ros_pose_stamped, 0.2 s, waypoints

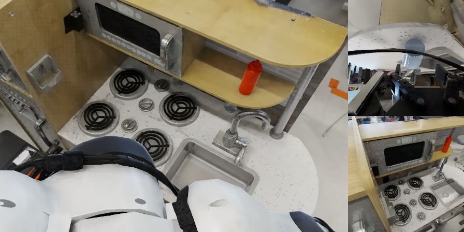R 513 -364 55, 55 54 -63, -69 72 1, 71. Camera 215 -306 897, 44 30 -84, 56 -83 0
pose: {position: {x: 0.5126, y: -0.3643, z: 0.0555}, orientation: {x: -0.334, y: 0.839, z: 0.166, w: 0.396}}
gripper: {position: 0.0705}

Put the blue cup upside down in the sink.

pose: {position: {x: 0.5220, y: -0.3673, z: 0.0243}, orientation: {x: -0.336, y: 0.841, z: 0.160, w: 0.392}}
gripper: {position: 0.0700}
